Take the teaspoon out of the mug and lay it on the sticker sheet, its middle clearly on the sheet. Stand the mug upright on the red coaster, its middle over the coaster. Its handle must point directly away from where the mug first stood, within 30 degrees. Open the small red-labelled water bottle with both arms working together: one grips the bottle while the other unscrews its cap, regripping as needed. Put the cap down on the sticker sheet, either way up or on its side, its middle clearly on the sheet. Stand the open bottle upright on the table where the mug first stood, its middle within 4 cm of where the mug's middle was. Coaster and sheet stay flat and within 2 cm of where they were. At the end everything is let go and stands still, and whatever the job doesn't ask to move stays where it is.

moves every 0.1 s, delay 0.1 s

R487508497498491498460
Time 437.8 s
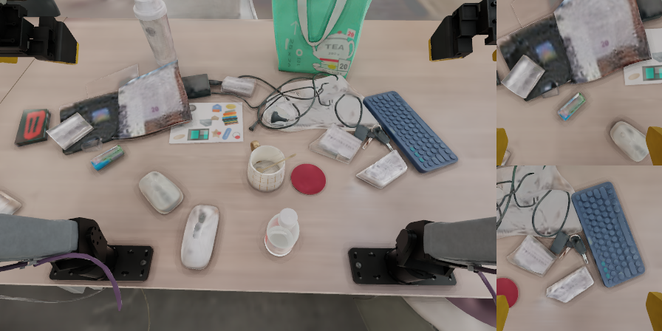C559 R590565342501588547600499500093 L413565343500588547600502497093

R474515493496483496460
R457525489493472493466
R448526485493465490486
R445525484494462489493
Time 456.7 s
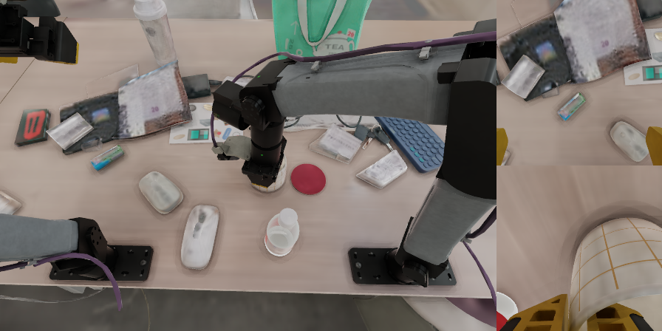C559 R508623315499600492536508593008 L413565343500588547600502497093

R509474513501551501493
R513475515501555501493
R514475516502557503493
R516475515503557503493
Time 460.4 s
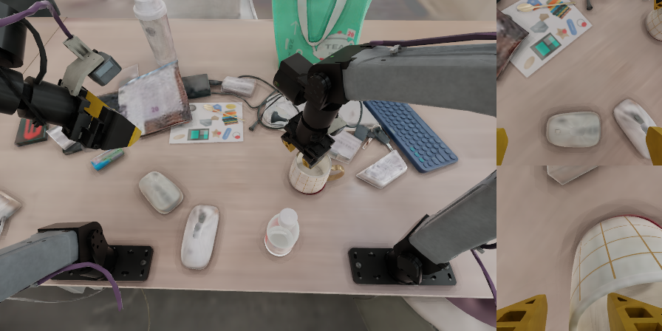C559 R530621330495600506564508424038 L446585323555577532569479431093

R497438494499500500524 L564513470513541478500
R485433488499500501513 L563513469513541478500
R476436480497501500500 L562513469513540477500
R464441474496501500500 L562512470513540476500
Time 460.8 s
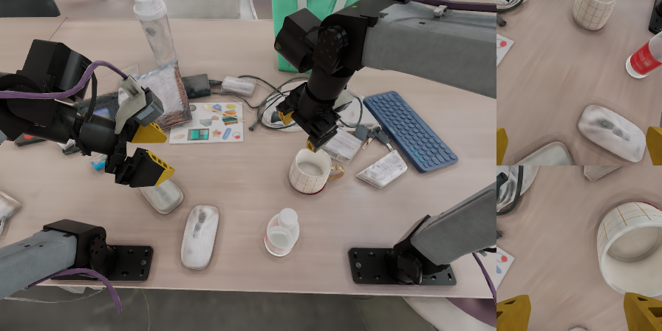C559 R525602332489599513563517424062 L465595312576565508530476408093

R460446474495502500500 L561512471511539476500
R468465479493504498500 L561512471511539476500
R477482482492504495500 L560513470511539475500
R492498486492504493500 L559512470511539475500
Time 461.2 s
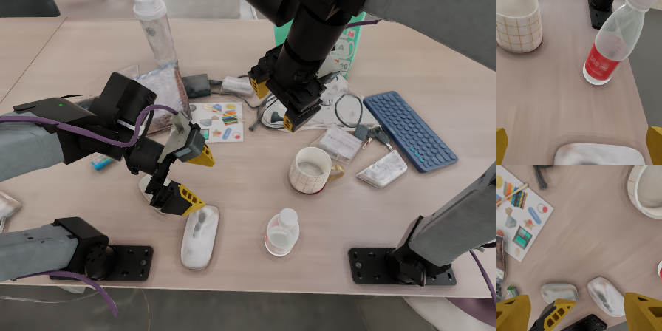C559 R511580328481597517562525425062 L483604301583552478487479403093

R498506489493502493500 L558511470511538474500
R502510492494501494500 L548506475509532476500
R500510495495500495500 L539499481508527478500
R498509496496500495500 L526487492507517481500
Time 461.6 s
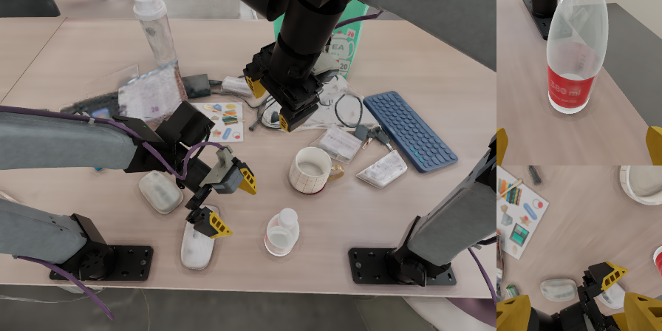C559 R510579325483598514560521423062 L499614291576542451451487414093

R498509496496500495500 L516484496505511485500
R497508497496499496500 L506486496502507489500
R498504498498499498500 L504489496500505493500
L503490496499505494500
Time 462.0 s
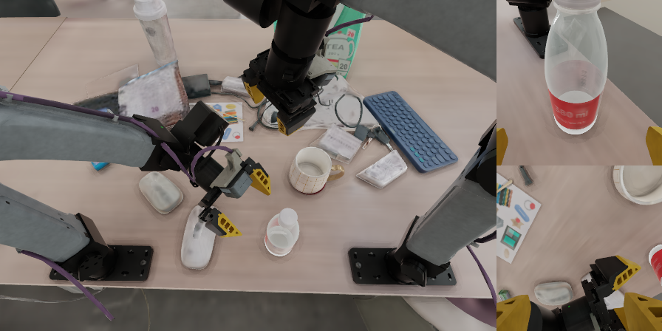C559 R510581325487599511561516422062 L503612291576538447443498418093

L503491496498504495500
L502492496498503496500
L501496496498502498500
L501498498
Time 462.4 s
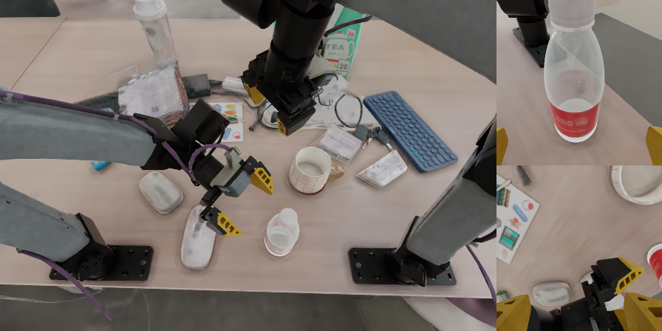C559 R510581325487599510561516422062 L504610290576534444441500419093

hold
hold
hold
hold
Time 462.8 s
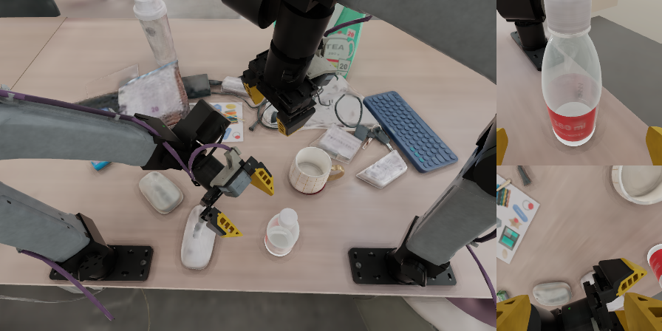C559 R510581325487599510561516422062 L504610290575533443440500420093

L506508496499502499500
L513516492497505497500
L518523488495507496500
L519523487495507495500
L514513492497504495500
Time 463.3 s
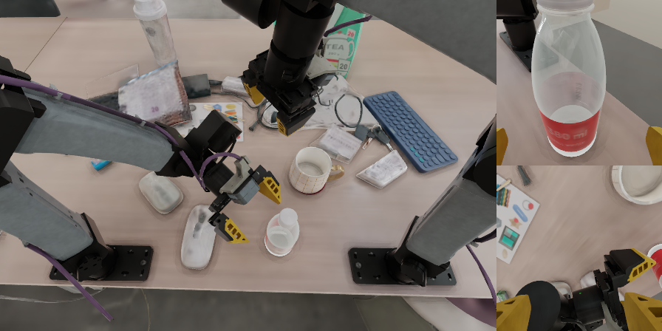C559 R510581325487599510561516422062 L508616287572530438435499424093

L512509493497504494500
L510509493497503495500
L509513491496504497500
L507511492496503498500
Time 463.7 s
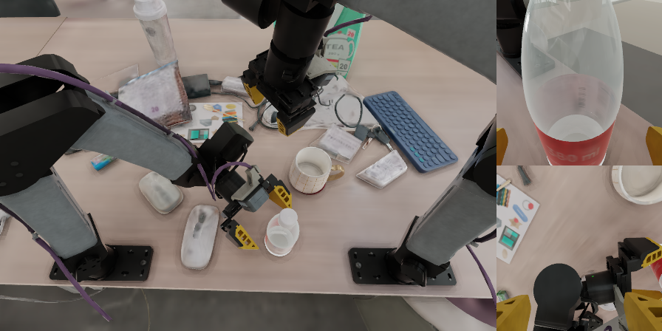C559 R510581325487599510561516422062 L513620285570524433431501427093

L505507494497502498500
L505505496497502498500
L504506496498502498500
L504507496498502499500
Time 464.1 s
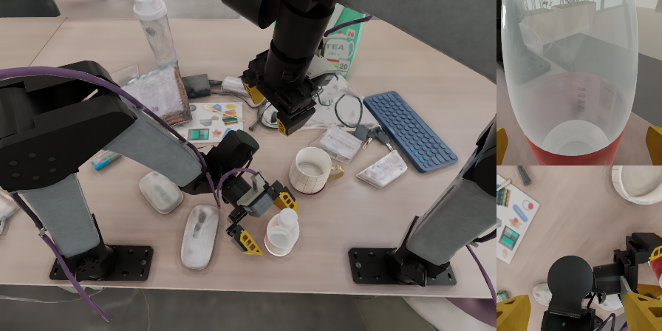C559 R510581325487599510561516422062 L515622283569521430429501430093

L505506497498501499500
L506505497498501499500
L504503498
L502501499
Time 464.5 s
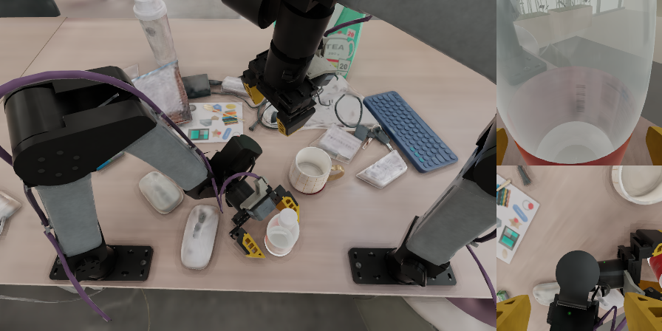C559 R510581325487599510561516422062 L516625282567519429427501431093

hold
hold
hold
hold
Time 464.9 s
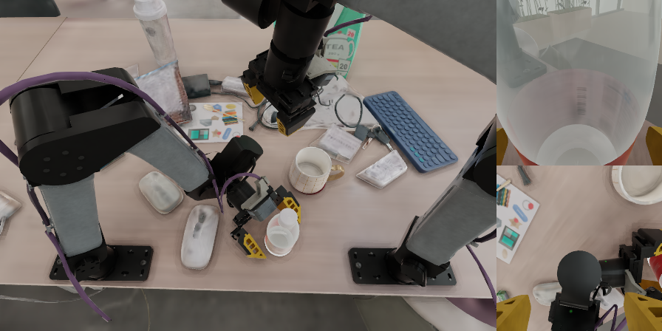C559 R510581325487599510561516422062 L517624281567518428427501432093

hold
L500502500
L500502500
L499502500
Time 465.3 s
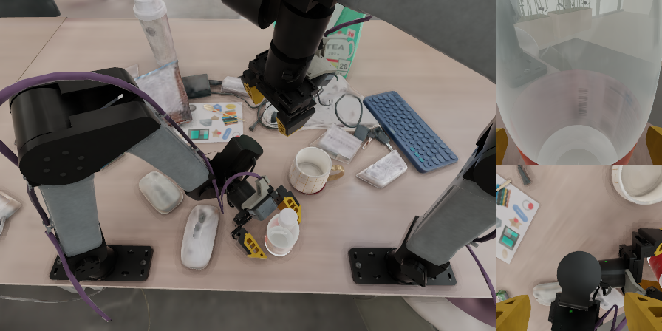C559 R510581325487599510561516422062 L517624282567518428427501432093

L499502500
L499502500
L499502500
L499502500
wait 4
L500501500500500500494
L500501500500500500494
L500501500500500500488
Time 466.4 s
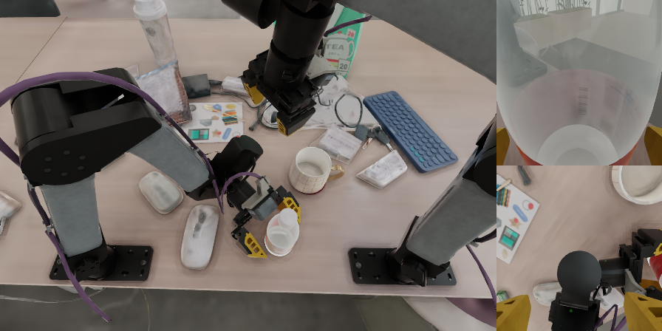C559 R510581325487599510561516422062 L517625281567518428427500431089

L500500500500500500488
L500500500500500500488
L500500500500500500488
L500500500500500500488
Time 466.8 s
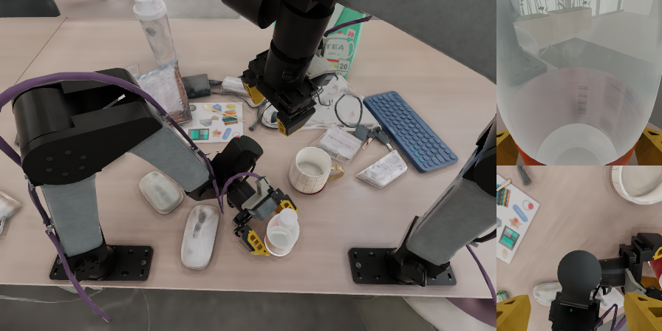C559 R510581325487599510561516422062 L517625281567518428427500431072

L500500500500500500488
L500500500500500500488
L500500500500500500488
L500500500500500500488
